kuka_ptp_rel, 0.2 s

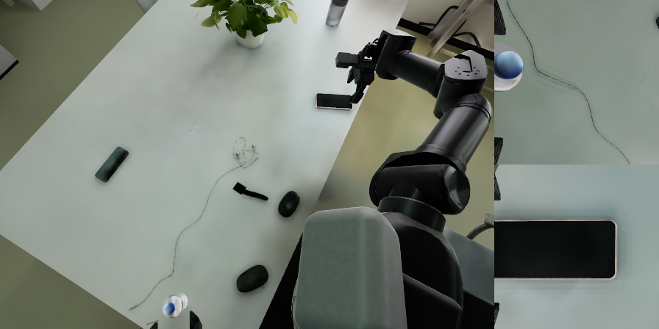R joints 55 -72 -35 -66 -21 21 57, 162 -758 74, 8 0 -100, 41 -91 4, 92. L joints 35 43 28 -146 25 59 -39, 335 263 181, 49 -49 -72, -70 -71 1, 92. Camera 224 35 1023, 16 -30 -94, -88 -48 0

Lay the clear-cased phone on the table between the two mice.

R: PTP_REL {A1 -0.18, A2 -0.05, A3 0.20, A4 0.12, A5 0.03, A6 0.08, A7 0.01}
R: GRIP(92.3)
L: PTP_REL {A1 -0.90, A2 -0.29, A3 -0.40, A4 -1.74, A5 0.62, A6 2.18, A7 0.88}
